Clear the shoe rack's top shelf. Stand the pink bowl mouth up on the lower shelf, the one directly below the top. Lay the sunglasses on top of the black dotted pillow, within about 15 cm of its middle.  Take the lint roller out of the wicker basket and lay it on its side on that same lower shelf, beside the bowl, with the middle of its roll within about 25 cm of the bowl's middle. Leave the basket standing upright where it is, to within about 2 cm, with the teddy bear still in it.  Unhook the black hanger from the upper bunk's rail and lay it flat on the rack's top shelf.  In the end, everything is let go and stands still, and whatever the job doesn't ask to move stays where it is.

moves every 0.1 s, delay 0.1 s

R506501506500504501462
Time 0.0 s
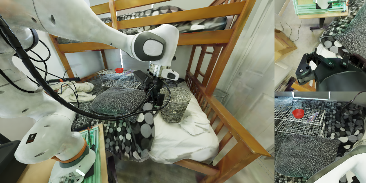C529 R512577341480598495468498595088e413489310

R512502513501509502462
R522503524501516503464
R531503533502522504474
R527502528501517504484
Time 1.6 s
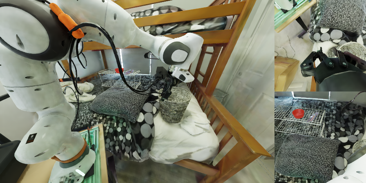C529 R539582368473595517535493594050e444497322

R524500529502518506500
R527501532502520507500
R521499526502516506500
R524500529501518506500
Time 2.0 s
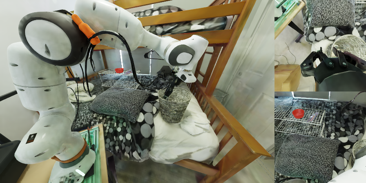C529 R546583376473594523550493586050e451501325

R527500532501520507500
R521499527501516506500
R524500530502518506500
R527501532502521506500
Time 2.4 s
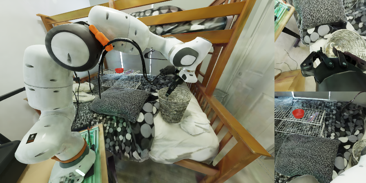C529 R552584382474592528563494577050e456505327

R522500526502517505500
R526501529502518505500
R528501531502519505500
R525501527502517504500
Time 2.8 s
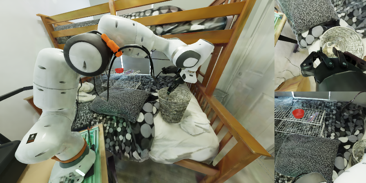C529 R559584390476591535578496563050e462511330

R525501526501516504500
R523501525501515504500
R522500523502515503500
R520500521502513503500
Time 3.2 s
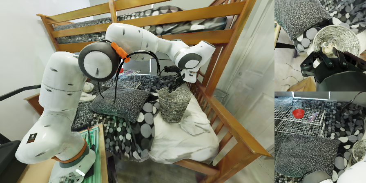C529 R565585396479590539586498552050e466515332

R516500516501510503500
R513500514501508502500
R512499513501508502500
R510499513501507502500
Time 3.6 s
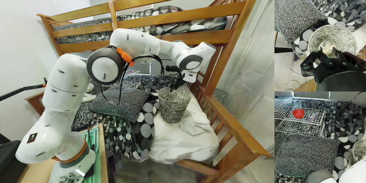C529 R568586399480589540589499546050e468518333

R510499512501507502500
R510499512501507502500
R510499512501507502500
R508499509501506501500
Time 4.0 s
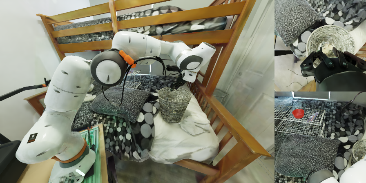C529 R570586401481589541591500541050e470520334

R506499507501504501500
R504499506501503501500
R503498505501503501500
R502498505501502501500
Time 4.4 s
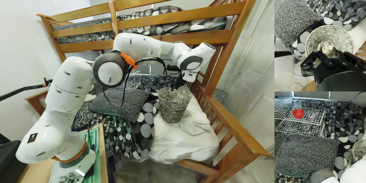C529 R571586402482589542592500540050e470521334

R502498504
R502499503
hold
hold
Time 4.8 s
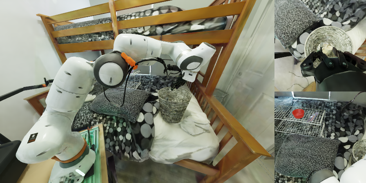C529 R572586403482589543592500539050e470522335

hold
R498500499
R498499499
R498499499
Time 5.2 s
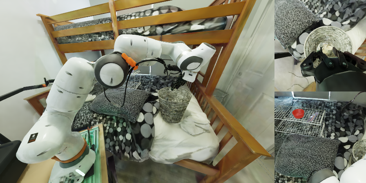C529 R572586403482589543592500538050e471522335

R498499499
hold
hold
hold
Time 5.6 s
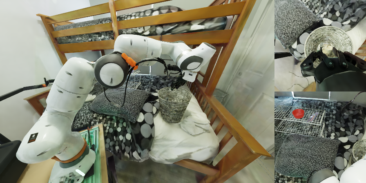C529 R572586403482589543592501539050e471522335

R496511502
R493523504
R488536507
R486546509
R486544508
R486541507501499498500
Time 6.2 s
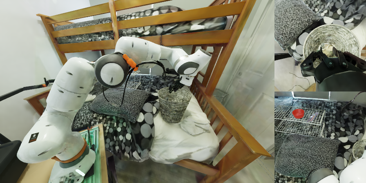C529 R569597406480589542593503537050e470522336

R487537507
R488533507502499498500
R489530507502498498500
R492520505502498497500
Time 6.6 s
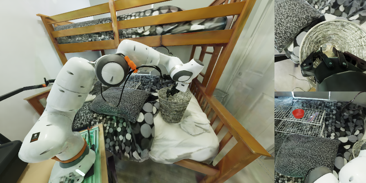C529 R566607408480588542593504536050e469522338

R494518505502498497500
R494516506502498497500
R494516507502498497500
R495513506502497497500
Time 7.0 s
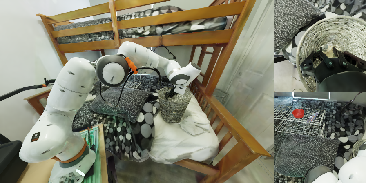C529 R565612409481588542593503536050e469523339

R496513506502497497500
R496512505502497497500
R496512505502498497500
R496512505502498497500
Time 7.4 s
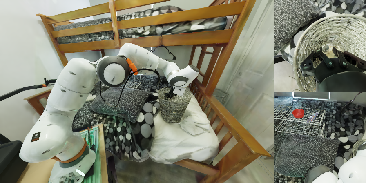C529 R565615410481588543593503536050e470524340

R496512506502497498500
R496511505502497498500
R497508504502497497500
R498505504502498497500
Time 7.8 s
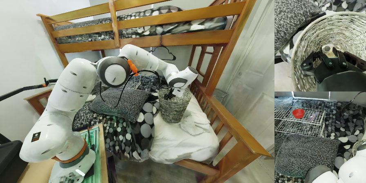C529 R564617411480588543593504536050e470524340

R498503503502498497500
R498502503502498497500
R498503503501498497460
R497502502501498498460
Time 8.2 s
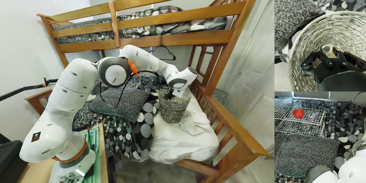C529 R564618412481588543593502537042e470524340

R496501500501498499460
R497499498500499499463
R498497497500500500473
R498497497500500500478
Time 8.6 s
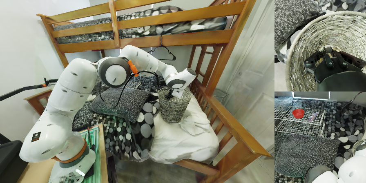C529 R564619412482588543593500538022e470524340

R498497497500500500478
R499497498500500500478
R500497499
R501497499
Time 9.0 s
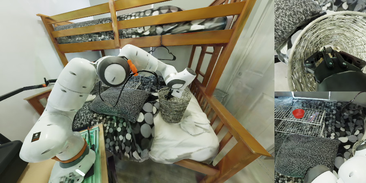C529 R563618412482588543592500538022e469523340

R501498500
hold
hold
hold
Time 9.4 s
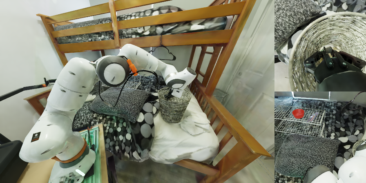C529 R564618412482588544593500538022e469523339

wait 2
R500486500500499500490
R500472500500498500490
R500449499500496500490
R499431499499495501490
R500420498498495501490
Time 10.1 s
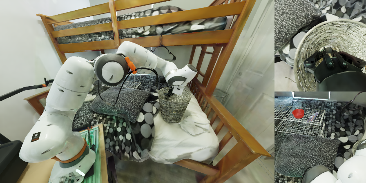C529 R563607412481588544591499541022e468520338

R501417497498495501490
R499419495496494501490
R497423493495493500490
R491433488491488497490
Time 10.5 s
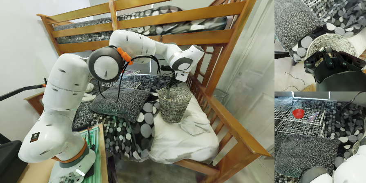C529 R561578411478588542587498550022e465517336

R486440483488484495490
R482449480487481493490
R479455479486479491490
R476460480486477490490
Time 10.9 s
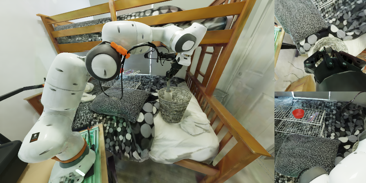C529 R555560404478594528575498566022e463514336

R473462481486477489490
R468465485488476488490
R464468487489476488490
R457476491491476488490
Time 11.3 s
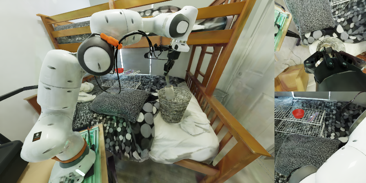C529 R548550401485598515560497580022e456509336

R452482493493477489490
R462491495495483491490
R461496497497484491490
R461500500498483490490
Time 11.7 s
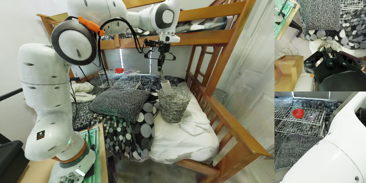C529 R534543402492599508539496592022e442499332

R465502500499485490490
R461502502499484490490
R459501503500483489490
R463500503500485489490
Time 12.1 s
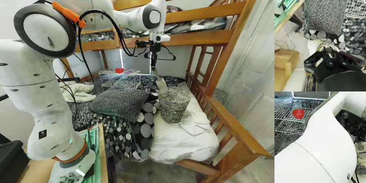C529 R522543405500600508523492597022e430493326

R461499504500484489490
R460498504500483488490
R466498504501484489490
R465498505501484489490
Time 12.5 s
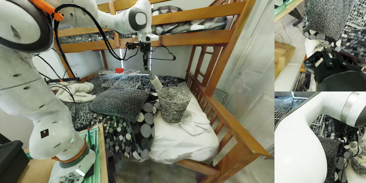C529 R509542408507599509505491599022e419490319

R464497506502483488490
R469497505501485489490
R467497507502483488490
R466497510503482487490
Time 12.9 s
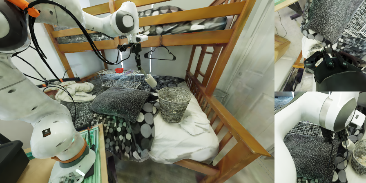C529 R499542411514598512490490599022e410489313

R474497508503485489490
R473499510504483489490
R471500513505481488490
R481499511504485490490
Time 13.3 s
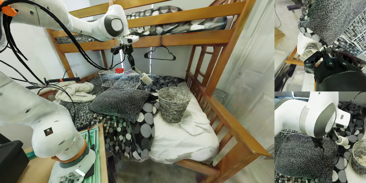C529 R487543416522596519469489594022e402489306

R478501513505484490490
R477502516506481488490
R475505521507478487490
R472508523508476487490
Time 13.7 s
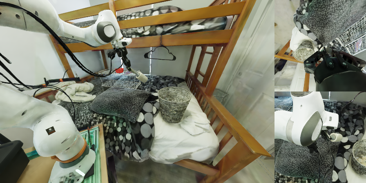C529 R479545420526593527452488587022e398490301

R471508524509476487490
R472508524509476487490
R471508524510476488490
R471507525510475488490
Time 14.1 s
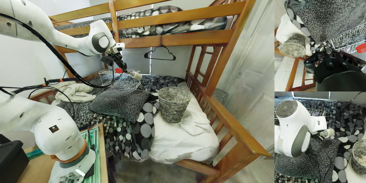C529 R470551427530587540431491572022e395491295

R470506526510475489490
R472505525510476490490
R480500519508483494490
R484498518507485495490
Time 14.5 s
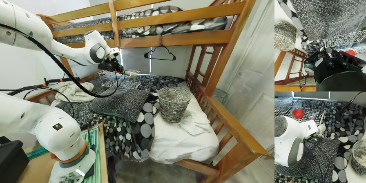C529 R460556433529580552415496553022e396492292

R487495517507487496490
R487494518507487496490
R489494517507489497490
R492493515506491499490
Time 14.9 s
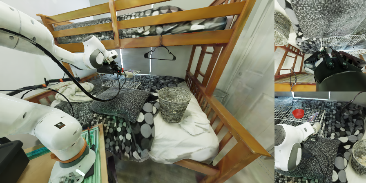C529 R455558436526576559409500541022e398492290

R494493514505493500490
R496492515505494500490
R496492516505494499490
R495493516505493499490
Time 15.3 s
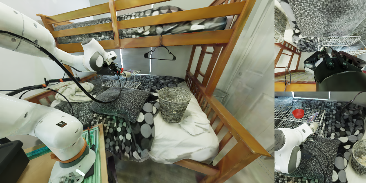C529 R453559437525574562406501535022e399492290

R495494517504493499490
R497494516504495500490
R500492515503497501490
R502491513503498502490
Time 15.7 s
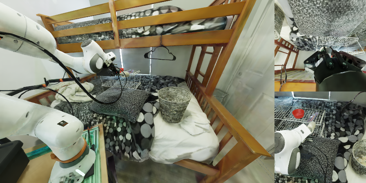C529 R451560438524573564405503531022e400492290

R503490513503499502490
R503490513503499502490
R503490513503499502490
R503491512502499502490
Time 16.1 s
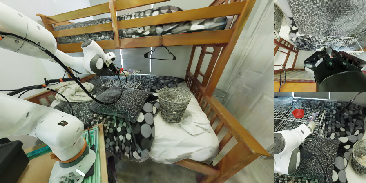C529 R451559439522572565405502531022e401491290

R503493510
R502495508
R501498504
hold
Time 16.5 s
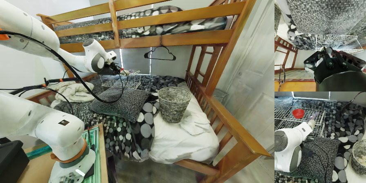C529 R452557442521572566405500530022e403491292

hold
R499500498
R499500498
R499500498
R497514498501500500490
R494527499
R492541500502499499490
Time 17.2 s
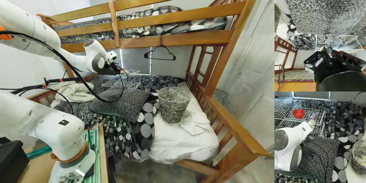C529 R452559442521572566405500530022e404491293

R491551501
R490555502502498499490
R492541501
R495537508
